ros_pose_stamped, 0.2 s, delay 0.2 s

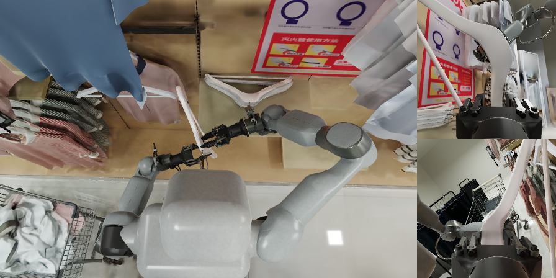R 364 -2 235, -28 92 -26, 84 10 -54, 46. L 368 -27 130, 24 -93 27, -96 -26 -4, 45. Camera -9 -47 1312, 34 2 -94, 2 -100 -1
right_pose: {position: {x: 0.3637, y: -0.0018, z: 0.2348}, orientation: {x: -0.638, y: -0.474, z: -0.205, w: 0.572}}
right_gripper: {position: 0.0457}
left_pose: {position: {x: 0.3682, y: -0.0273, z: 0.1296}, orientation: {x: 0.470, y: -0.378, z: 0.641, w: 0.476}}
left_gripper: {position: 0.0447}

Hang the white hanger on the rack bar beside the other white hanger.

right_pose: {position: {x: 0.3656, y: -0.0017, z: 0.2353}, orientation: {x: -0.638, y: -0.474, z: -0.207, w: 0.571}}
right_gripper: {position: 0.0009}
left_pose: {position: {x: 0.3668, y: -0.0290, z: 0.1307}, orientation: {x: 0.470, y: -0.377, z: 0.641, w: 0.476}}
left_gripper: {position: 0.0000}
